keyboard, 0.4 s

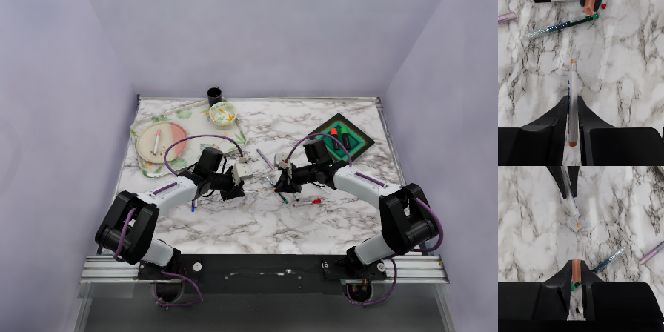R 108 868 413, -85 53 2, 5 5 100, 11. L -15 888 406, 80 58 15, 24 -9 -97, 13. Camera 966, 1 87 50, 100 -1 0

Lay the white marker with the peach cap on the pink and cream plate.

R> a11 f2 w2 x11 L> a3 w1 e4 x13
